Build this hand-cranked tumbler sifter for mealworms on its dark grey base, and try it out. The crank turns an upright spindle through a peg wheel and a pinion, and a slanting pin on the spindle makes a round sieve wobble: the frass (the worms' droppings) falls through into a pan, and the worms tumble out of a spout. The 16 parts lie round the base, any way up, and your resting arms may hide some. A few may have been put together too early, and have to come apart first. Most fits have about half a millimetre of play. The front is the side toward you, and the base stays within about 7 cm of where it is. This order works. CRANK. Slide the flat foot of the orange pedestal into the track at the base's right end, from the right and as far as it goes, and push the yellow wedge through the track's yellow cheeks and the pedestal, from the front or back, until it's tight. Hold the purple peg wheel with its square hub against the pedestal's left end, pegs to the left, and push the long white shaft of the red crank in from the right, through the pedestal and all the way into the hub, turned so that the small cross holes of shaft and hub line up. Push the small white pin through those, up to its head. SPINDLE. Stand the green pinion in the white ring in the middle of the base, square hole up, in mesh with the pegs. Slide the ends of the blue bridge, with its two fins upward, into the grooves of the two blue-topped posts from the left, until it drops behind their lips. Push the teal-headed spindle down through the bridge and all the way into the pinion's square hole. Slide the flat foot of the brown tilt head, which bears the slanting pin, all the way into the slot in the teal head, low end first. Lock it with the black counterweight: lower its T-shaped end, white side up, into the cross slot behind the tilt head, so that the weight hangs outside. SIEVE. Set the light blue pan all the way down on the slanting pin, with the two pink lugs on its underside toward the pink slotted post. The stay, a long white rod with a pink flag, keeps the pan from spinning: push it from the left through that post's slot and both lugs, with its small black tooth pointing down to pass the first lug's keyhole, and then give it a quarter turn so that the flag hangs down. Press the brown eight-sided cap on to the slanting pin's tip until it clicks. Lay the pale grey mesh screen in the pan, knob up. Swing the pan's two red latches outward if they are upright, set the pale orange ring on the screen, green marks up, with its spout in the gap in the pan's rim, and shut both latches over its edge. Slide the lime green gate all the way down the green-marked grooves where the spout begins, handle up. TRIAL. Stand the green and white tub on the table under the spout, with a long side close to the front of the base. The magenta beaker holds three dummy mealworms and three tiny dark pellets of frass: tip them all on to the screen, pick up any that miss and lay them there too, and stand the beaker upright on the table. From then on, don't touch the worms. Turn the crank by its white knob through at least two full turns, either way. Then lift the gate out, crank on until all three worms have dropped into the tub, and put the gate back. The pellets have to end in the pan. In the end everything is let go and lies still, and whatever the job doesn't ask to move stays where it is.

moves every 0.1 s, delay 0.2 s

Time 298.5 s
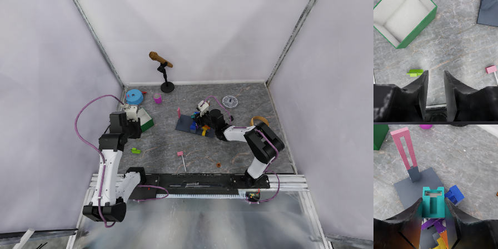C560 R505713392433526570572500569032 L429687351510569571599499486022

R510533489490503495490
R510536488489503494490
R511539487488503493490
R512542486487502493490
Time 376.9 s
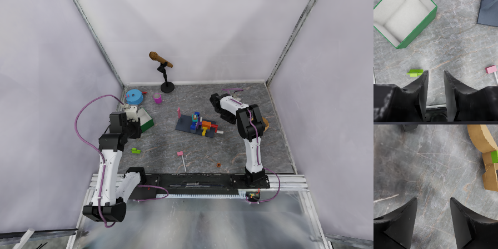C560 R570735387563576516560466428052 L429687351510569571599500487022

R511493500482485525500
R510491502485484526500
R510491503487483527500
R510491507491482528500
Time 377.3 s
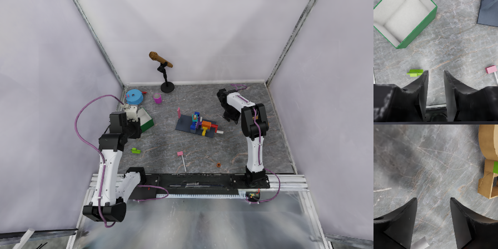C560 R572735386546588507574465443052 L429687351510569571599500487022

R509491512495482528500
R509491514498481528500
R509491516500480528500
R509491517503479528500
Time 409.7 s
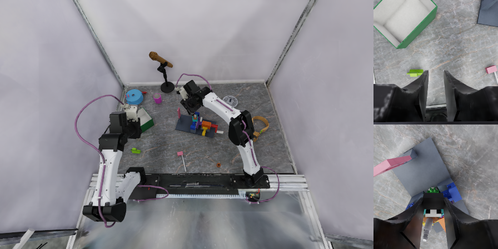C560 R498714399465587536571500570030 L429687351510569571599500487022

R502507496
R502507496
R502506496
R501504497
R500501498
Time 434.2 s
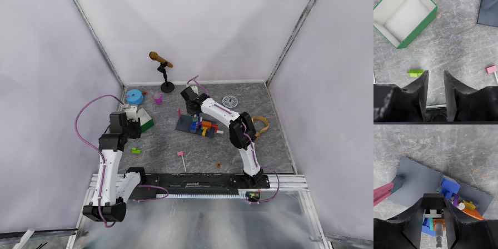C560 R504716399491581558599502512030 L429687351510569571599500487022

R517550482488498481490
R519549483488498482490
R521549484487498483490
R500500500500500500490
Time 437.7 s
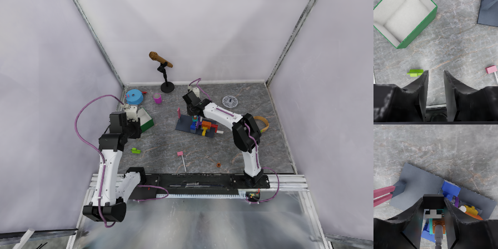C560 R504716399488574567599507511030 L429687351510569571599500487022

R523556477481500486490
R521555477480499482490
R520555478480498480490
R519554479480497477490
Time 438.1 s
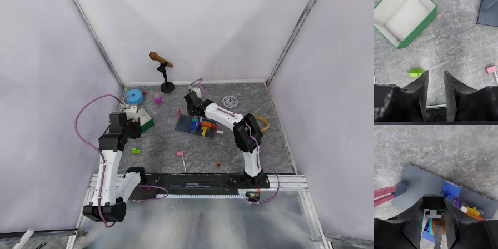C560 R504716399486573567599509511030 L429687351510569571599500487022

R520554478481497479490
R520553478483497481490
R520550479484498485490
R519547481486499487490
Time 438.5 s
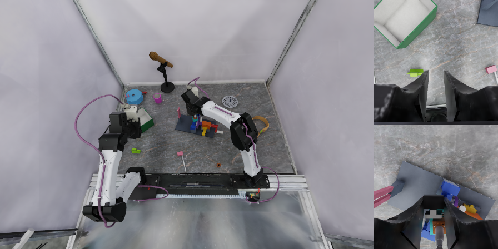C560 R504716400491577564599502511030 L429687351510569571599500487022

R518544482487499488490
R518541484487499489490
R517539485488499490490
R517536486489499491490
R516534487490500492490
R517532488490500492490
R517533487490500492490
R517533487490500492490
R517533487490500492490
R517533487490500492490
R517533487490500491490
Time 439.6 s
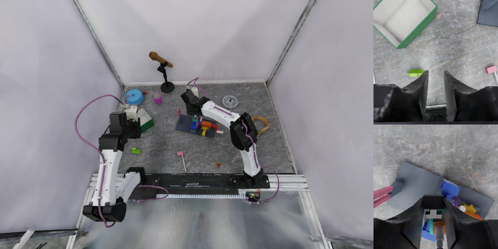C560 R504716400492577564599502511030 L429687351510569571599500487022

R517533487490500491490
R517533487490500491490
R517533487490500491490
R517533487493498492490
R516532487497497492490
R516535486496497491490
R516538486494497489490
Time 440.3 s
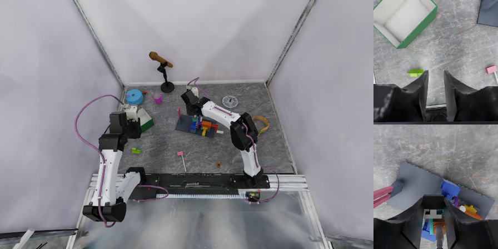C560 R504716400491576565599503511030 L429687351510569571599500487022

R517541485491497488490
R518545483489497487490
R519547481488497487490
R520550480488497486490
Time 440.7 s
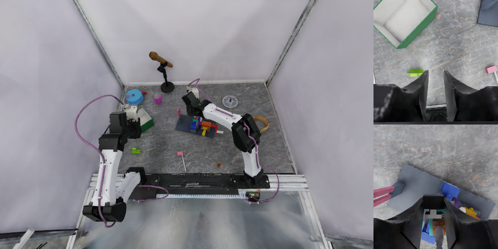C560 R504716400489572568599503512030 L429687351510569571599500487022

R520552479487497485490
R521555478486497485490
R521557477485497485490
R521557477485498485490
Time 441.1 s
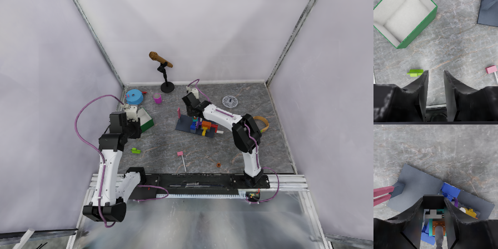C560 R504716400489571569599502513030 L429687351510569571599500487022

R521557477486497485490
R520556477487497484490
R520556477488496483490
R520556476489495483490
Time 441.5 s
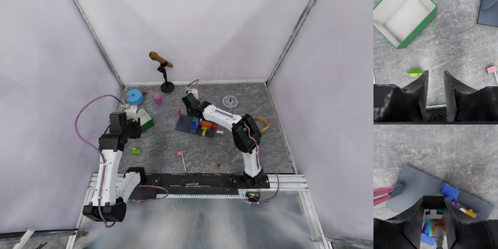C560 R504716400489570571599501514030 L429687351510569571599500487022

R521556477487496484490
R522556478486497485490
R523556478481499486490
R523557479478500488490
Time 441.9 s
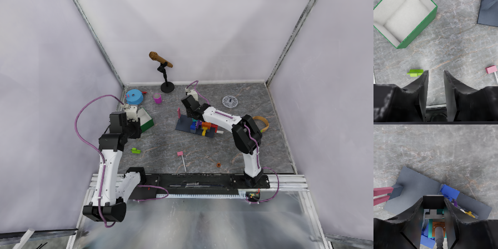C560 R504715400490567574599499515030 L429687351510569571599500487022

R524557479476502490490
R525557479474503491490
R525556479475503491490
R524556478477502490490
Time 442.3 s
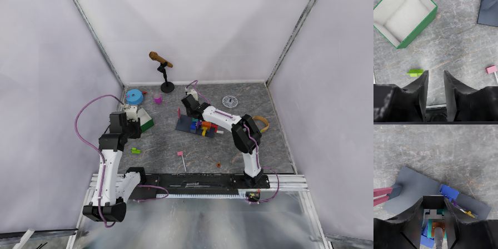C560 R504716400490568572599499514030 L429687351510569571599500487022

R522553479480501490490
R521550480482501490490
R520547481484500490490
R519544482485500490490
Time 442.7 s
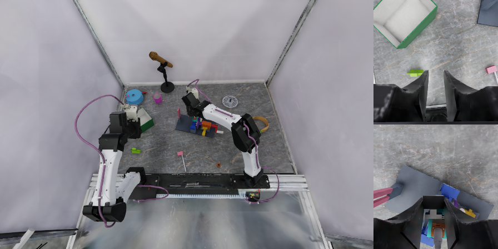C560 R504716400490571570599501513030 L429687351510569571599500487022

R518542483486500490490
R517539484487500491490
R515537485488499491490
R513534485488499492490
R513534486489499492490
R513534486489499492490
R513534486489499492490
R514535485488499492490
R514535485488499492490
R514535485488499491490
R514535485488499492490
R514535485488499492490
R514534485488499492490
R513532486489499492490
R512529487491499493490
R511526488492499493490
R511524488493500494490
R510521489494500494490
R510519490495500495490
R509516491496500495490
R508513492496500496490
R507511492497500496490
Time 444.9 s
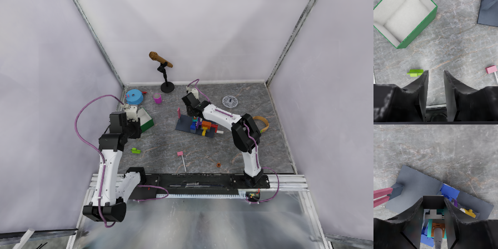C560 R504716400490571570599501513030 L429687351510569571599500487022

R507508493498500496490
R506505494499501497490
R507504496500501497490
R509502495504503497490
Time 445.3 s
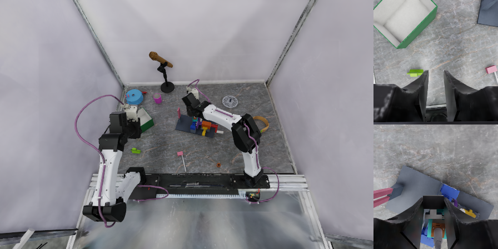C560 R504716400490570570599502513030 L429687351510569571599500487022

R512500494508504497490
R513499494510504497490
R514498494511505497490
R500500500500500500490
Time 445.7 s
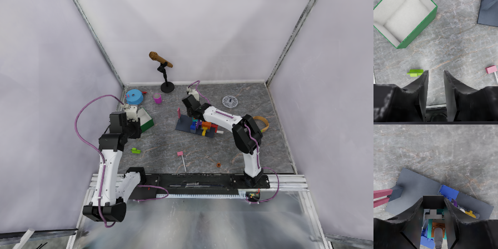C560 R505716400491566575599502511030 L429687351510569571599500487022

R500500500500500500490
hold
R498500498
R501500497501500499490
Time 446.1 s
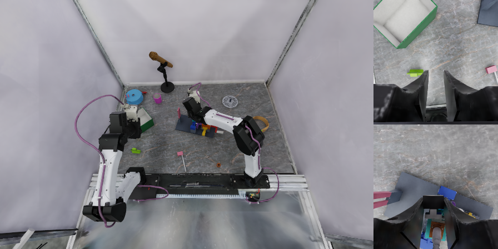C560 R505715400492561579600502509030 L429687351510569571599500487022

R504501496503500499490
R505501496504501499490
R508500495505502498490
R511500494506502497490
R510499495505502496490
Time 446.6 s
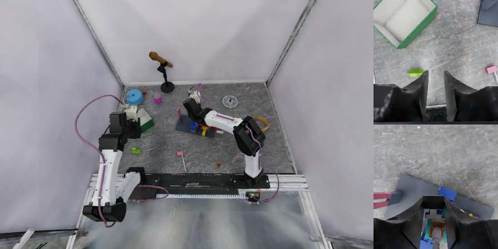C560 R505715400492558581600503508030 L429687351510569571599500487022

R509499495503501496490
R508500496500500495490
R508500496499500495490
R508500496499499495490
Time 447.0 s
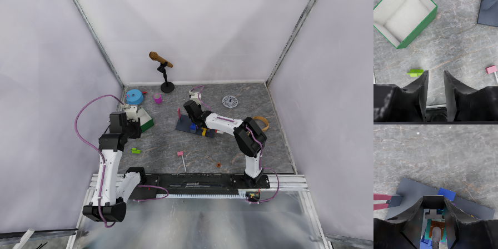C560 R506714400493553584600504506030 L429687351510569571599500487022

R508500496499499495490
R507500496499499495490
R507500496499500495490
R507500496499500496490
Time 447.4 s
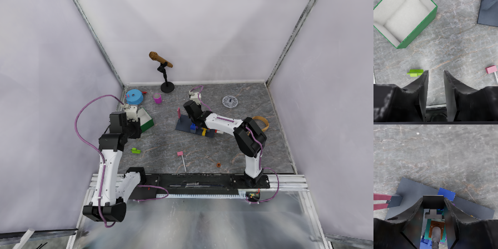C560 R506714400493553584600503506030 L429687351510569571599500487022

R506500496499500497490
R504500496
R502500498
hold
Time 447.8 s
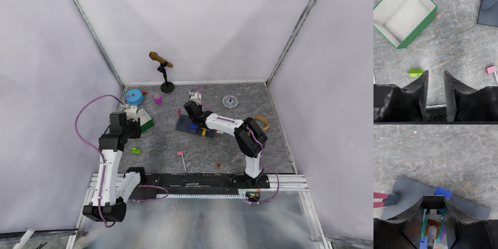C560 R507714399495554584600500506030 L429687351510569571599500487022

hold
R499500499
R499501499
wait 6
R499503499
R499504500
R499506500
R499507499
R499507499
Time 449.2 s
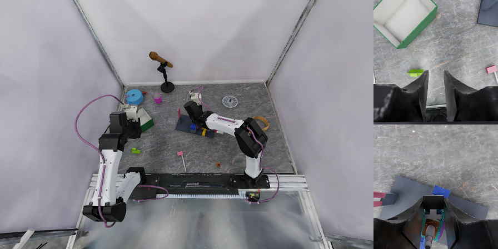C560 R508714399495554584600500506030 L429687351510569571599500487022

R499507500
R499507500
R499507500
R499507500
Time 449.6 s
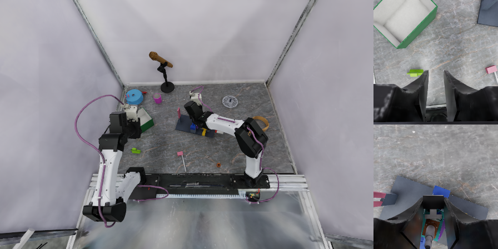C560 R508714399495553585600500506030 L429687351510569571599500487022

R499507500
R499507500
R499507500
R498493500500499501490
R497479501500499502490
R497477501
R495474502
R494479503502499503490
R492481504502499504490
R492484504502498504490
